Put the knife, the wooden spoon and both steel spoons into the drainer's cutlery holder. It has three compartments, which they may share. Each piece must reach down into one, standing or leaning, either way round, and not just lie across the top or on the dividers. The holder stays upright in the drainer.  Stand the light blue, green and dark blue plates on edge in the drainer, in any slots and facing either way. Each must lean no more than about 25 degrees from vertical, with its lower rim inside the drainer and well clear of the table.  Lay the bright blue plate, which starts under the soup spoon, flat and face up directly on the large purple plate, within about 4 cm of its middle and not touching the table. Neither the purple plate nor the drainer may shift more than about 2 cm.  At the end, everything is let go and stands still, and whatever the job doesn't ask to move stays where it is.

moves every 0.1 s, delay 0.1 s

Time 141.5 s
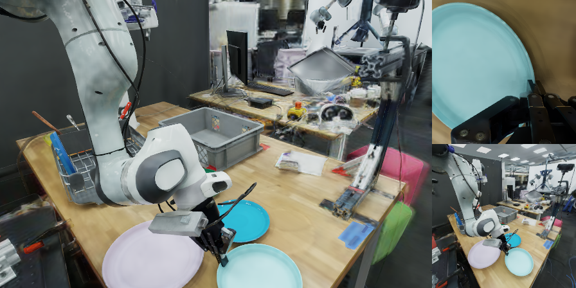C526 R494637359531593480421537549003e418484372

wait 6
R500484501
R499469501
R489456508501498504497
R478446515501495508497
R462444525502491513497
R451445532504488517497
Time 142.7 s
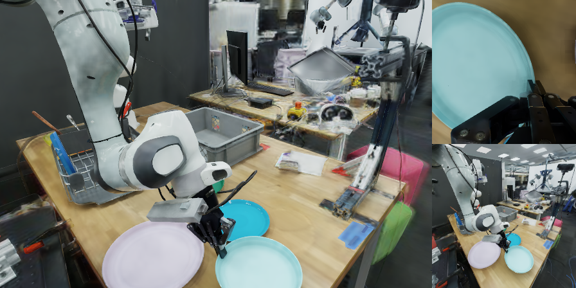C526 R493628360528593478419535547003e414477368

R446447535505487519497
R447448534505486519497
R450449533504486518497
R452452532504486517497
R452454533503486517497
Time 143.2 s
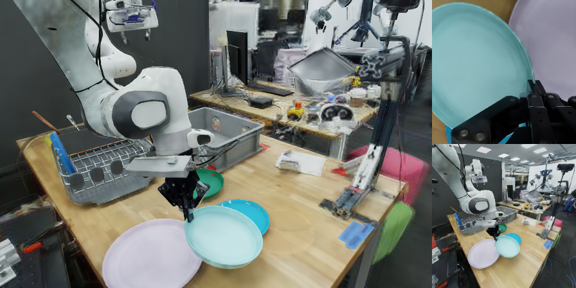C526 R473612374507598484407512534003e404460350

R453455533503486517497
R455455533503486517497
R458454533503486517497
R461453533503486517497
R462453535502486516497
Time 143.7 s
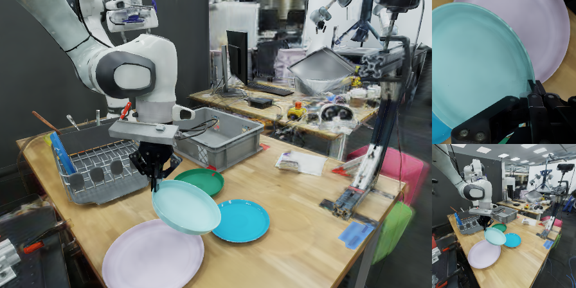C526 R451599386484598486402487516003e393453343

R462453536502486516497
R462454538502486516497
R461455538502487516497
R462455538502487516497
R463456538502487516497
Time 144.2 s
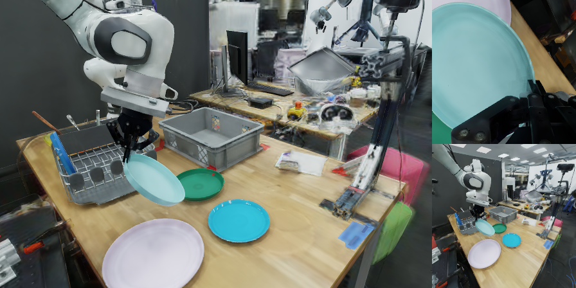C526 R432584398464592483407463499003e387452342

R463456538502486517497
R467461535502488515497
R472466533501489514497
R478474530501490512497
R479478530500491511497
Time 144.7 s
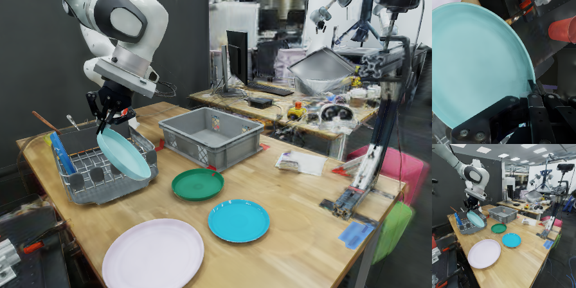C526 R415569410448582478419444483003e386452344

R479481531500491511497
R479482531500491511497
R477483532500491511497
R476484533500491512497
R477486533500492511497
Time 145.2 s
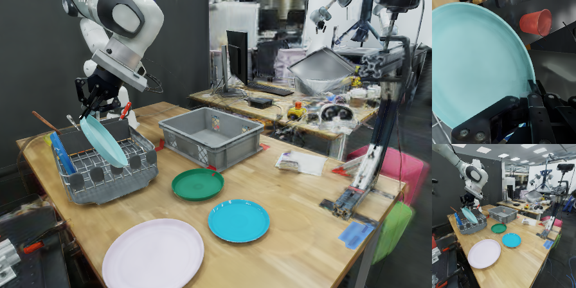C526 R401562418438573472432432473003e388454349

R476490534500492511497
R475493535500492511497
R476495534500492510497
R475502534500492510497
R475507535500492509497
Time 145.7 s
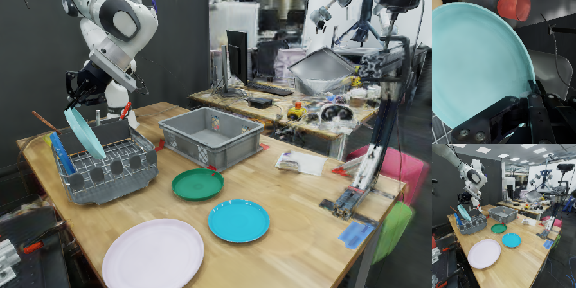C526 R386559429430563465448422465003e391458358

R476510533500493509497
R477514533500494508497
R478517533500495508497
R481517531500495507497
R489513526500497505497
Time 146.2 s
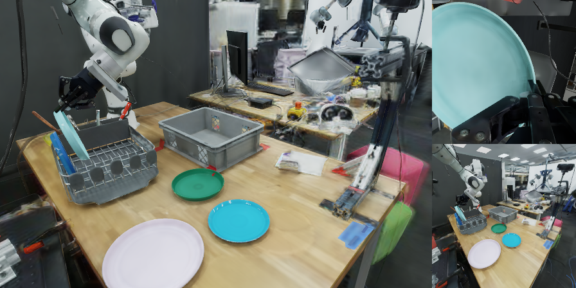C526 R374563437427555460459418461003e393464367

R492511524500498504497
R495509523501498503497
R496507521
R497506520501499502497
R498505519
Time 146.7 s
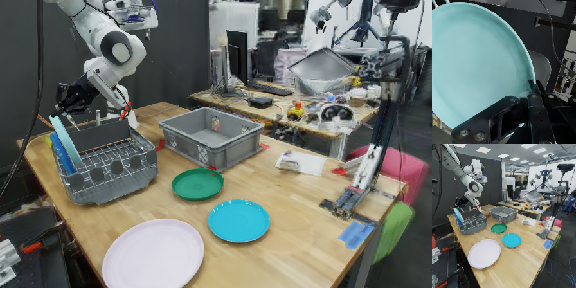C526 R367568442426551456465415460003e395470374

R500505518501500501497
R501505517501500501497
R501504517
R500504516501500501497
R500504515
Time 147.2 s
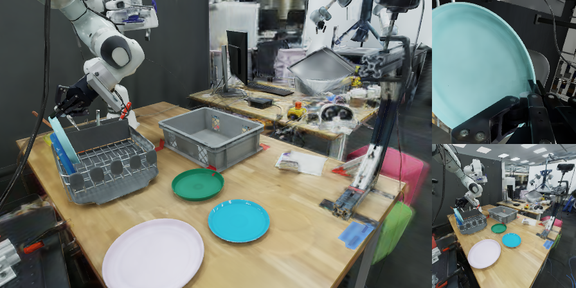C526 R365570445426550455468415459003e396472377

R501503514
R502502512
R503501511
R504501510
R504501510
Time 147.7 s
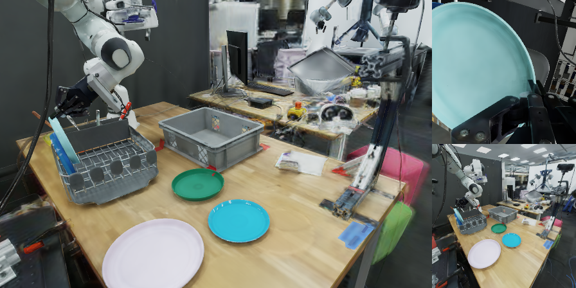C526 R364571446426549455469415459003e396474378

R504501509
R504501509
R505501507
R506500504
R506500502
R504499499
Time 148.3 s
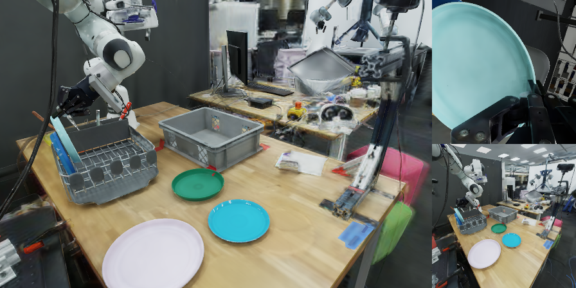C526 R364571448425549456469415458003e397475379

R502500498
R500500497
R500500497
R500501497
R501501497
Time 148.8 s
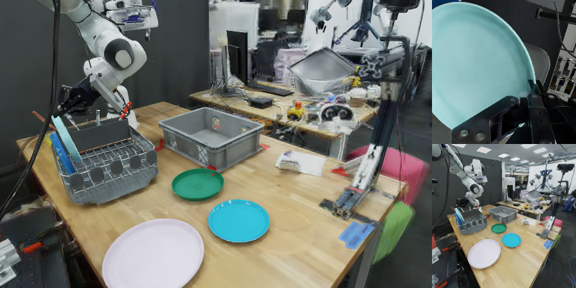C526 R365571449424549457468415459003e398475379

R501501497
R501500498
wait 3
R500504499500499501497
R499508498
R499512498
R499516499499499502497
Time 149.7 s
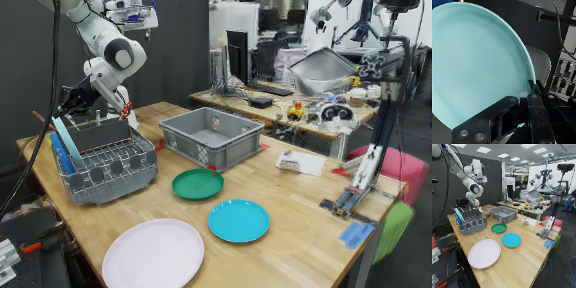C526 R365571448425549456468415459003e398476379

R500517501
R502517503
R504514505
R506512507
R508512509501500503497
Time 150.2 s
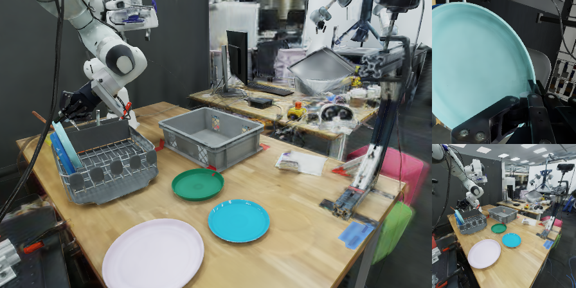C526 R365575447425548454469414461003e399478380

R509514510500500504497
R509517509499500505497
R508519508499499505497
R507517506499499506497
R506514505499498505497
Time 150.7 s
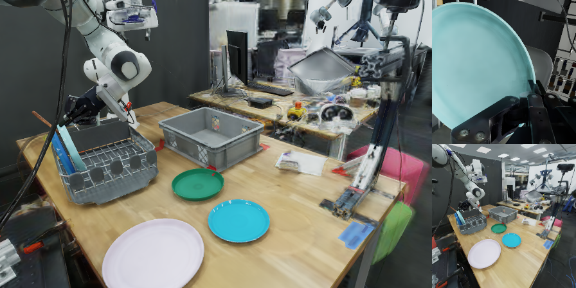C526 R367579449424546455469413462003e401481383

R506512504500498505497
R506511504500498505497
R505511503500499505497
R505509503500499504497
R505507502501499504497
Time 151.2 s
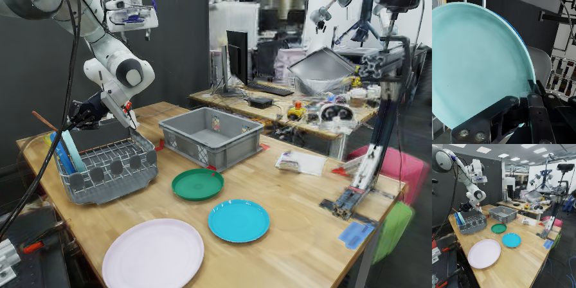C526 R368583450423544454471411464003e402486385

R504504502501498504497
R504502501501498503497
R504501501501498503497
R503502501501498503497
R503503501501499503497
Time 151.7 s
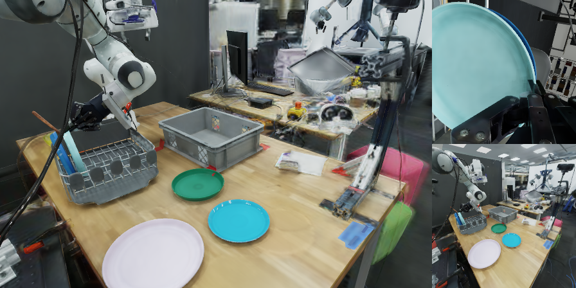C526 R368584450423543453473411464003e403488386

R502503501
R501502501
hold
hold
R499498500
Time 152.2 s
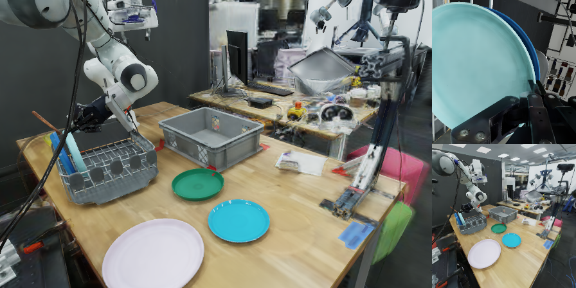C526 R369585451422541453475411463003e404490387

R499498500
R499498499
R499498499
R498498499
R498498499
R499498499
R499499499500500500523
R499498499500500500523
R498499499500500500523
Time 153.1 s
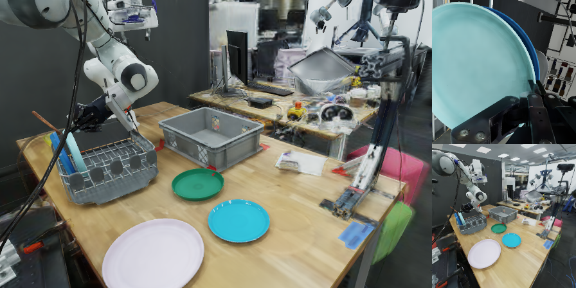C526 R369585451422541453475411463009e404490387

R499499499500500500511
hold
hold
hold
hold
hold
